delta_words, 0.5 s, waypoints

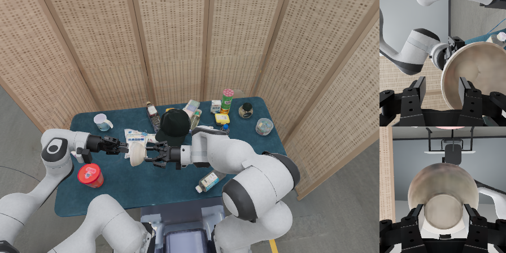R -187 931 478, -100 0 1, -1 0 -100, 46. L -284 868 475, 98 21 -4, -21 98 -1, 41. Camera 1237, 1 82 57, 100 -1 0

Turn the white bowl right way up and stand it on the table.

R left 1 away 1 tipaway 0 close 40 L right 24 down 5 away 3 tipaway 1 ccw 1 close 3
